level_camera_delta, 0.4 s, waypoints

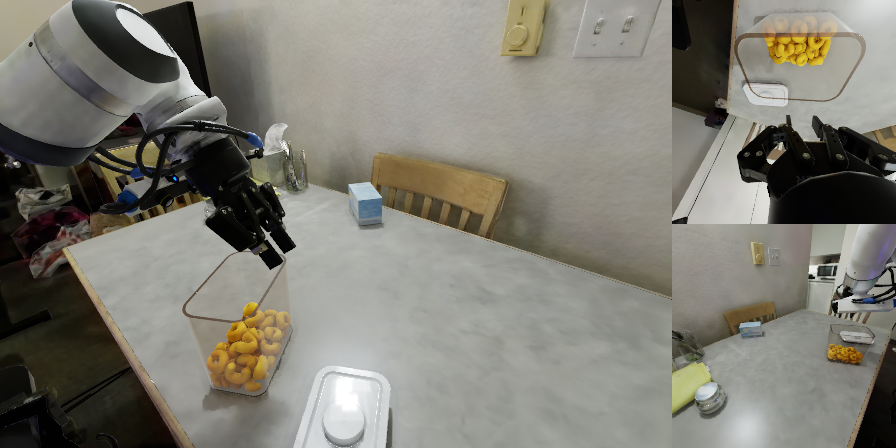R -90 245 391, 52 82 -22, 24 10 97, 42. Camera 440, -2 46 89, 100 4 0

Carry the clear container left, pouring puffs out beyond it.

R463512566501496476501
